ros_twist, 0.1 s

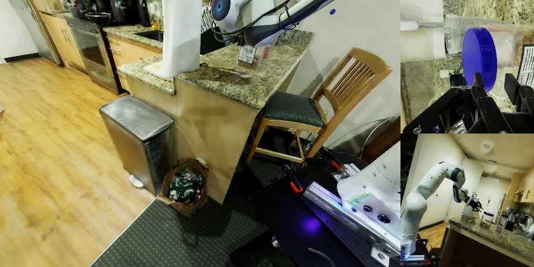R 693 21 173, 49 -82 -30, -15 26 -96, 32. Camera 22 617 310, 65 -36 -67, -43 -90 7

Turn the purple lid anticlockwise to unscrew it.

twist: {linear: {x: 0.017, y: -0.027, z: 0.001}, angular: {x: 0.00, y: 0.00, z: 0.00}}
gripper: {position: 0.032}
